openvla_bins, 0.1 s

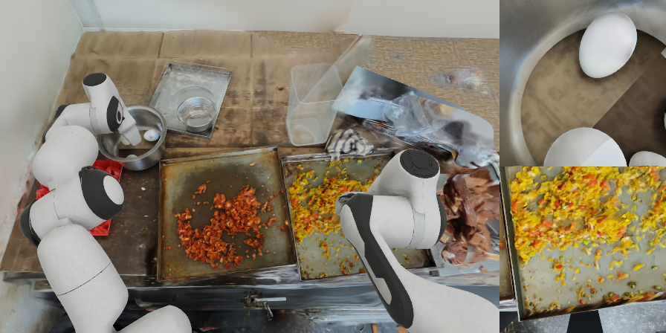R 306 125 890, 0 47 88, 100 4 -1, 78. L -452 -118 1284, 1 49 87, 70 62 -36, 41. Camera 1164, -1 -48 -88

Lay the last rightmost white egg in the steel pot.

128 128 128 128 128 128 255 128 128 128 128 128 128 126
